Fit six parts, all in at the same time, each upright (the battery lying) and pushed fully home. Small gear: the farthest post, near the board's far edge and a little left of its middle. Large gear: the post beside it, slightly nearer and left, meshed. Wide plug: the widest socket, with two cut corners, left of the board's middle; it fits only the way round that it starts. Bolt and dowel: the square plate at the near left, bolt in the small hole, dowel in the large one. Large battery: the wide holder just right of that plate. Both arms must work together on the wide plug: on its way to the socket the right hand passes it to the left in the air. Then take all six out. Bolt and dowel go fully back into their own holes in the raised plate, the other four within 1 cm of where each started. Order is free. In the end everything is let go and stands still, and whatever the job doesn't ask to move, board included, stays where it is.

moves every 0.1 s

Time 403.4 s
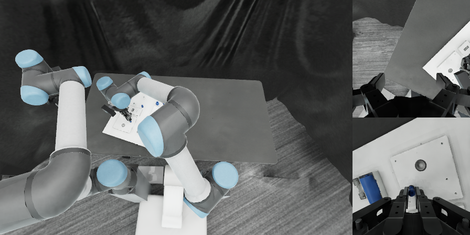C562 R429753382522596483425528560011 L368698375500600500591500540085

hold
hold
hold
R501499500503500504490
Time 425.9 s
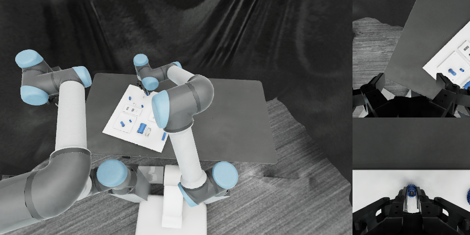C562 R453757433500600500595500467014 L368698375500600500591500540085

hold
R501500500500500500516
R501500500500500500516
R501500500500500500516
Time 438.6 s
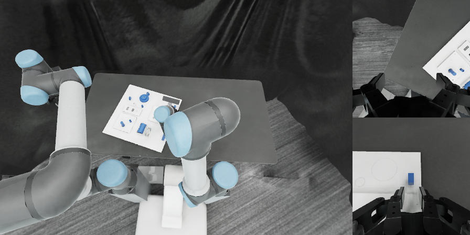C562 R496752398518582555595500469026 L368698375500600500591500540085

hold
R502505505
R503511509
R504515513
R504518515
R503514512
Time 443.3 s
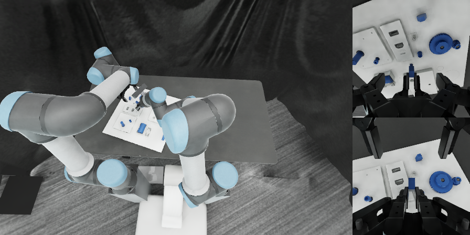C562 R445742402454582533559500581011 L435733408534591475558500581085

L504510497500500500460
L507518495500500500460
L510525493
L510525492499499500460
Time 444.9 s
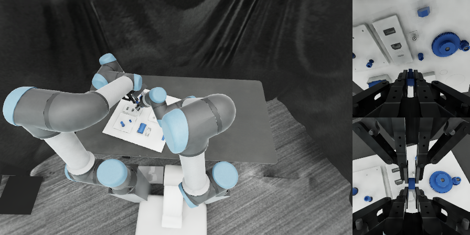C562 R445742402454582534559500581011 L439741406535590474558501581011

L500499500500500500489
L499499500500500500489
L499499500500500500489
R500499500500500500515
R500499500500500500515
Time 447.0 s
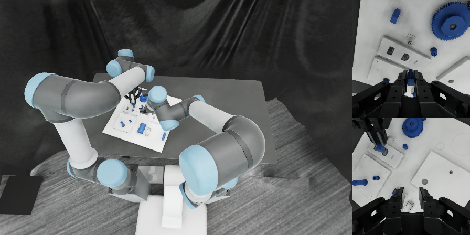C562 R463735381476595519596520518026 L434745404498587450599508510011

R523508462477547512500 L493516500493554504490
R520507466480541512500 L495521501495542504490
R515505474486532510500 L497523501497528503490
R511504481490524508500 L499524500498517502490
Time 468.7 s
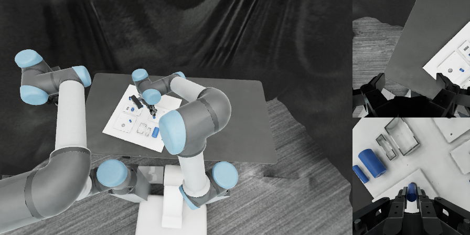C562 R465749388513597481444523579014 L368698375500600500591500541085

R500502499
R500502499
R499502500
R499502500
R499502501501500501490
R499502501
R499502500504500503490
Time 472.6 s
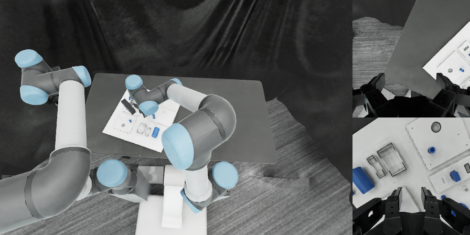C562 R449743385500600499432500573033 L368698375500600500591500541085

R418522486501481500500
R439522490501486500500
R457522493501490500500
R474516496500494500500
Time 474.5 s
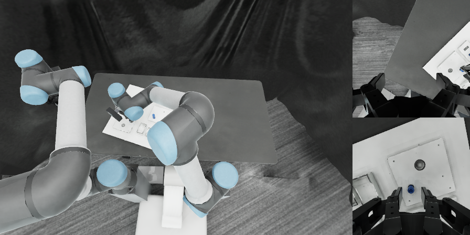C562 R430752381500600500422500562033 L368698375500600500591500541085

R501513499
R501509499
R501506499
R501504499
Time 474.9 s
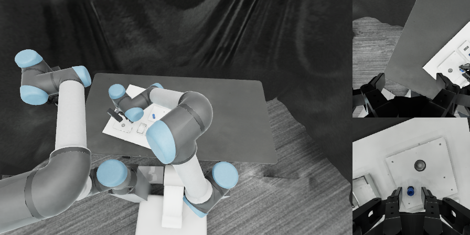C562 R430754381500600500422500562033 L368698375500600500591500541085

R502503499
R502502498
R502502499500500500467
R501501499500500500467
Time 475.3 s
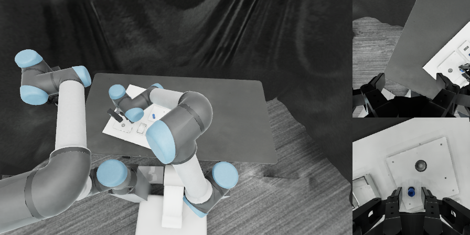C562 R430755381500600500422500562033 L368698375500600500591500541085

R501500500500500500467
hold
R500499500500500500476
R500499500500500500489
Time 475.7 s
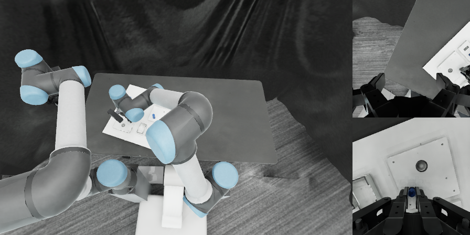C562 R430755381500600500422500562011 L368698375500600500591500541085

R500499500500500500489
R500499500500500500489
R499495501
R498491502
R497481503
R496471504
R499457504
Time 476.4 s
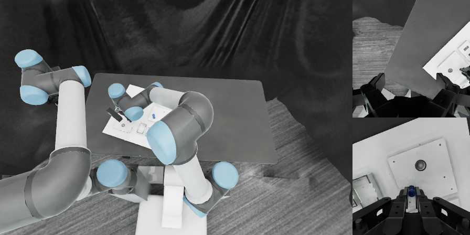C562 R430752381500600499422501562011 L368698375500600500591500541085

R501446504500501500490
R516447507499505498490
R530452510497508496490
R552466517495514494490
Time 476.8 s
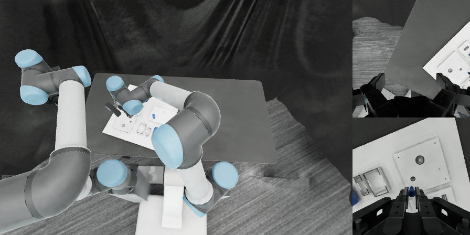C562 R433741382502600498424503565011 L368698375500600500591500541085

R571479522492518492490
R585488526490522491490
R594494528489524491490
R597498528488525491490
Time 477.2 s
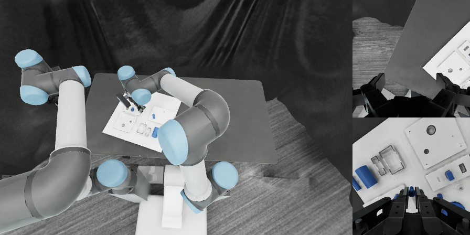C562 R451737389508599490436513576011 L368698375500600500591500541085

R599499528487525491490
R589507525488523493490
R579513522489520494490
R558527515492515496490
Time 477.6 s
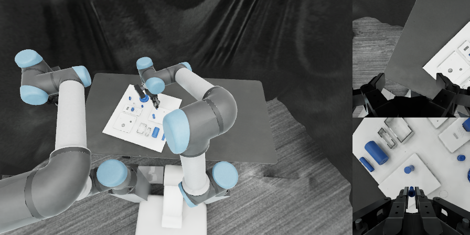C562 R473738396511597478453525585011 L368698375500600500591500541085

R541539510494511497490
R525540506496506498490
R514537503498504499490
R507527502
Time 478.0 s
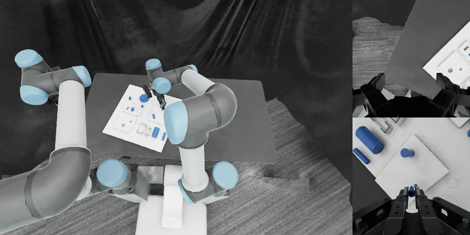C562 R480747398511596474459529587011 L368698375500600500591500541085

R503518501
R502510501
R501506500
R501504500
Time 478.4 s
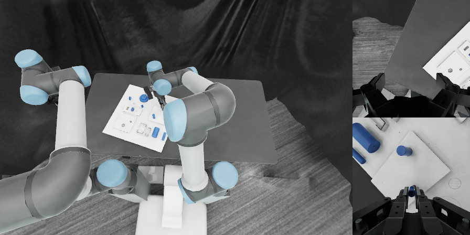C562 R481750399511596473460529587011 L368698375500600500591500541085

R500502500
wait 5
R500500501
R500502501
R500503501
R500505501
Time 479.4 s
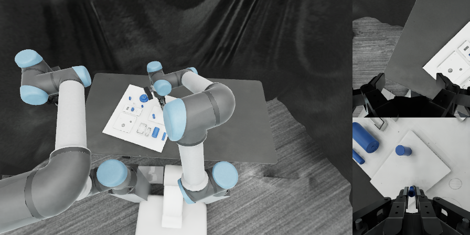C562 R481751399511596473460529587011 L368698375500600500591500541085

R500504501
R500503501
R500502500
R500502500
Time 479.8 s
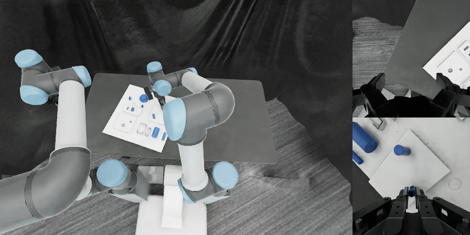C562 R480752399511596473460529587011 L368698375500600500591500541085

hold
R500502500501500501490
hold
R500501501502500502490
R500501500506500503490
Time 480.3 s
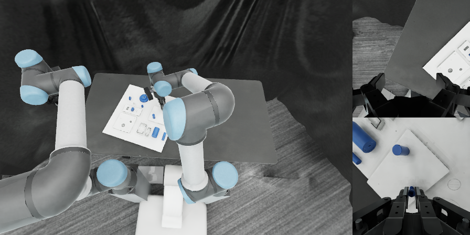C562 R480752399511596474460528587011 L368698375500600500591500541085

R501500498510500504490
R501500498513500505490
R501499497515500506490
R501500497514500506490
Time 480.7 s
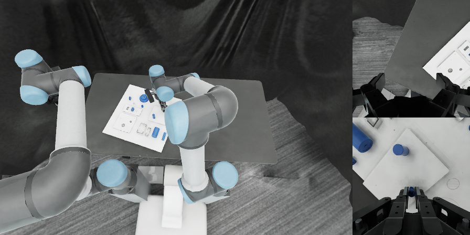C562 R481753399508598482459520589011 L368698375500600500591500541085

R501501498513500506490
R501502498511500505490
R501503498510500505490
R501504498509500504490
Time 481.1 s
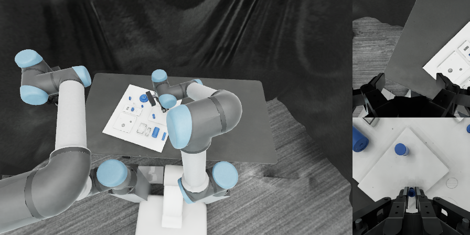C562 R481754398502600493458507590011 L368698375500600500591500541085

R501504498509500504490
R501502498507500503490
R500501499505500502490
R500499499503500501490
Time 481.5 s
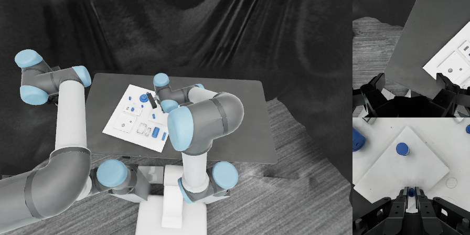C562 R481755398499600499458501591011 L368698375500600500591500541085

hold
hold
hold
hold
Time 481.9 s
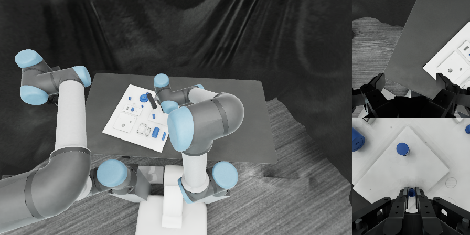C562 R481755398499600500458500591011 L368698375500600500591500541085

hold
R500499500500501500519
R500499500500501500519
R500499500500501500519
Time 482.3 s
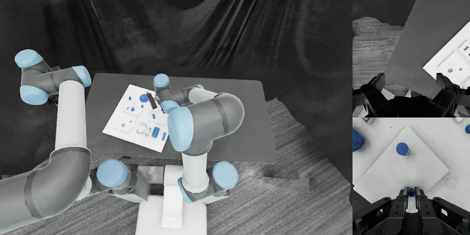C562 R481755398499600500458500591013 L368698375500600500591500541085

R500499499500500500519
R500492501500500500515
R499485502
R498469502500502500500
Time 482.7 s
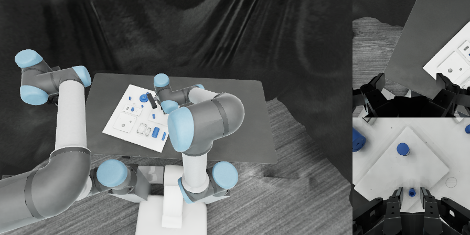C562 R481754397499600499458500591030 L368698375500600500591500541085

R496454503500504500500
R489453503500514500500
R481456504500524500500
R470468505501540500500
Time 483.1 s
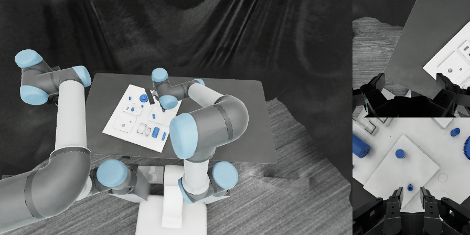C562 R479745398499600499467501594030 L368698375500600500591500541085

R460479505501552500500
R453487506501562500500
R449493506500567500500
R447497506500570500500
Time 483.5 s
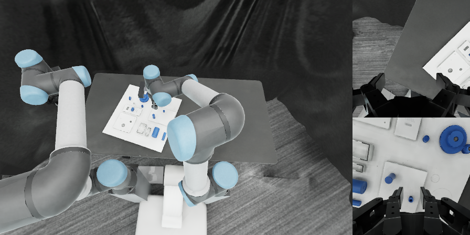C562 R470741399499600500507500600030 L368698375500600500591500541085

R446499507500572500500
R446500507500572500500
R445500507500573500500
R445500506500573500500
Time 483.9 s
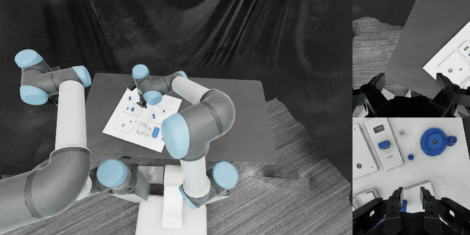C562 R456741400500600501568500573030 L368698375500600500591500541085

R445500506500573500500
R445500506499573500500
R445500506499572500500
R448503506499568500500
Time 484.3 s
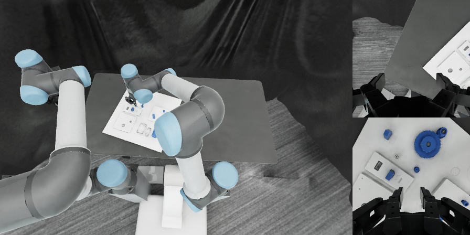C562 R445741401500600500596500528030 L368698375500600500591500541085

R452505505499564500500
R461517504500551500500
R470527503500539500500
R480530502500525500500
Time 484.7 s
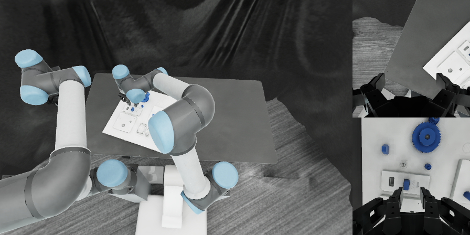C562 R434745402500600500597500476030 L368698375500600500591500541085

R488529501500514500500
R493521501500507500500
R496513501500503500500
R497507500
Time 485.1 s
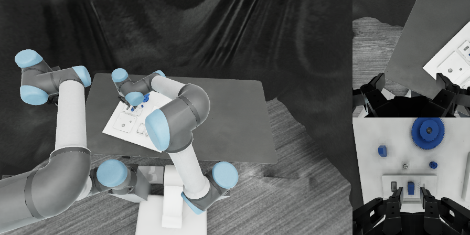C562 R432751402500600500595500468030 L368698375500600500591500541085

R498504500
R499502499
hold
hold
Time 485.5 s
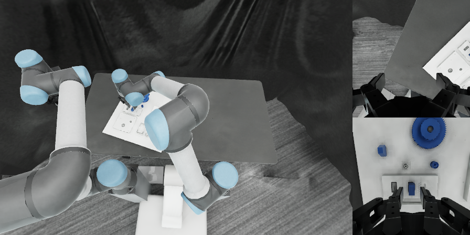C562 R431752402500600500594500467030 L368698375500600500591500541085

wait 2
R500505500
R500511500
R500515500
R500518499
R500514499
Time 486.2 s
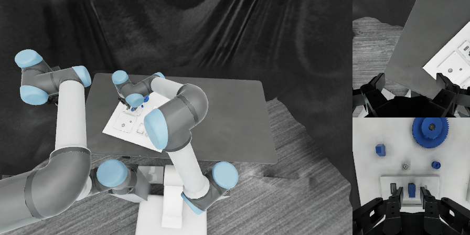C562 R431754402500600500594500467030 L368698375500600500591500541085

R500510499
R501506500
R501503500
R501501500500500500470
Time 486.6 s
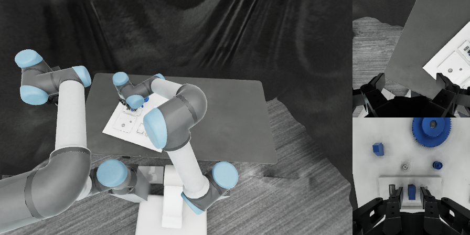C562 R431756401500600500595500467030 L368698375500600500591500541085

R500500500500500500470
R500499500500500500470
hold
R500499501500500500479
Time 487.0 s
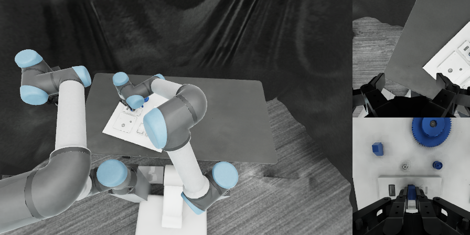C562 R431757401500600500595500467011 L368698375500600500591500541085

R500499501500500500489
R500499501500500500489
R500499500500500500489
R499495501
R499491502
R498481503
R497471504
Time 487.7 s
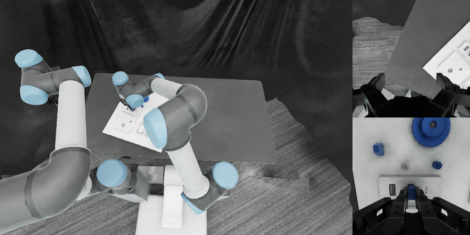C562 R431755402501600500595499467011 L368698375500600500591500541085

R503462504
R509457503
R533463502
R555471501
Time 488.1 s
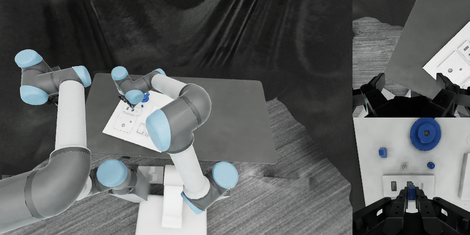C562 R434747402501600500595499467011 L368698375500600500591500541085

R579482501
R596490500
R606495500
R612498500501499501490
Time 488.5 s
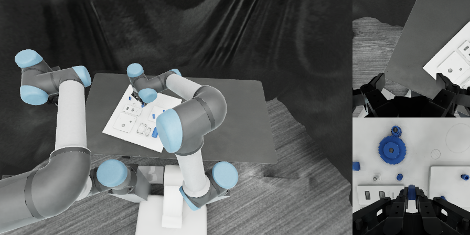C562 R455744404501600499595499467011 L368698375500600500591500541085

R614499499
R614500499
R605504498
R596509498
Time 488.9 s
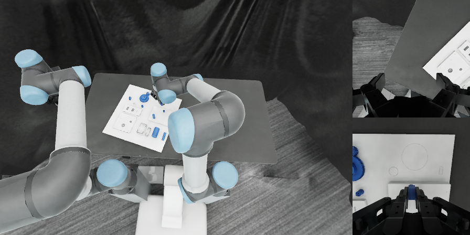C562 R479744405500600500595500468011 L368698375500600500591500541085

R574521498
R554533499
R533534499
R519532499
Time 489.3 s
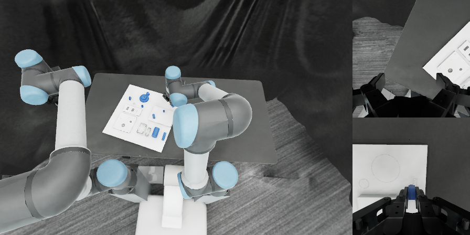C562 R497751406500600500595500468011 L368698375500600500591500541085

R509525499
R504517499
R502511499
R501507499
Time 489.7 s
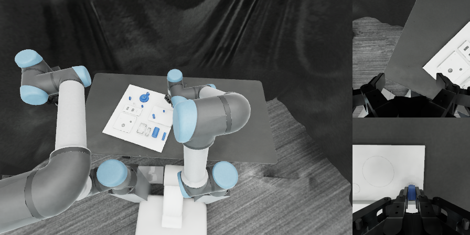C562 R498755405500600500595500468011 L368698375500600500591500541085

R500505500
R500503500
R500502500
hold
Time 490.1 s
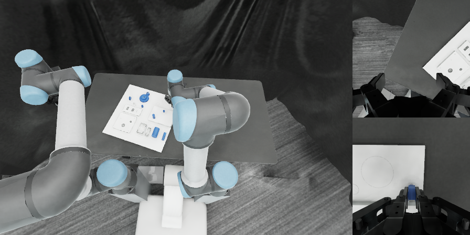C562 R498756406500600500595500468011 L368698375500600500591500541085

R500501499500499500515
R500501499500499500515
R500500499500499500515
R500500500500500500515
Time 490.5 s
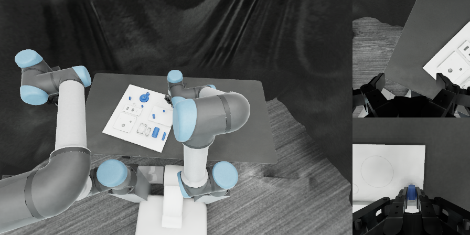C562 R498756405500600500595500469020 L368698375500600500591500541085

R499496501500500500512
R499492502
R499482504
R499471505
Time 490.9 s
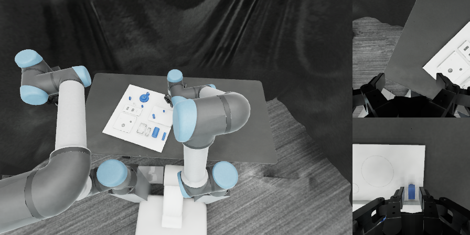C562 R498755406500600500595500469026 L368698375500600500591500541085

R494466507
R489464508
R471471514500500500522
R454478520500501500522
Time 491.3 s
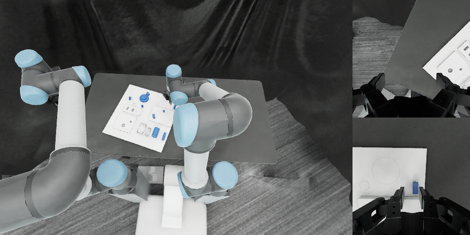C562 R496748407500600500595500469026 L368698375500600500591500541085

R435487527500501500522
R421494533500501500522
R411499536500501500513
R405502538
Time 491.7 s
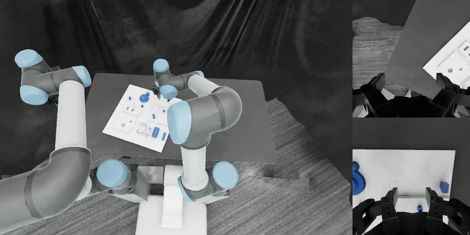C562 R478746414500600500595500468048 L368698375500600500591500541085

R406504537
R409505535
R422510530
R434516525
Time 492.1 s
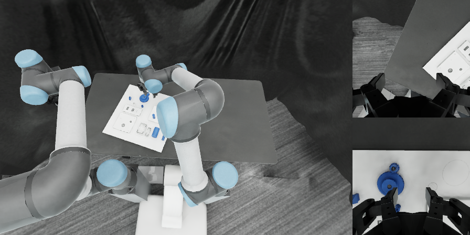C562 R457748422500600500595500468048 L368698375500600500591500541085

R454518517
R471519510
R483514505
R491509503
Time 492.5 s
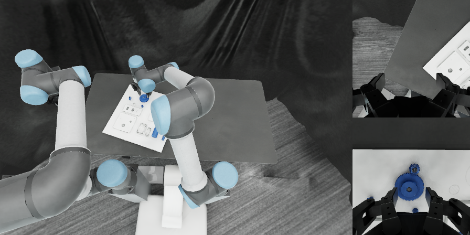C562 R449752425500600500595500468048 L368698375500600500591500541085

R495504501
R497501501
R498500501
R498499501
R498499501
